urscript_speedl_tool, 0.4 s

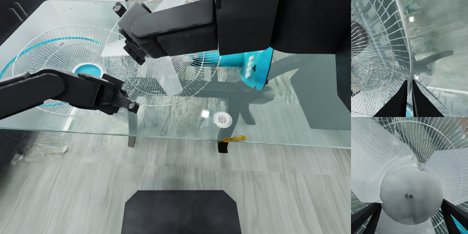R -78 319 452, 4 76 65, 71 -48 51, 88. L -172 416 319, 24 82 52, -39 57 -72, 7. Base. Camera 488, 0 86 50, 100 1 0

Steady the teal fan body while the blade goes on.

speedl(in_tool([0.000, 0.004, 0.005, -0.03, 0.03, -0.03]), a=5) # right
rq_move(103) # right
speedl(in_tool([0.000, 0.000, 0.000, 0.00, 0.00, 0.00]), a=5) # left
rq_move(255) # left
set_base([0.000, 0.000, 0.000])
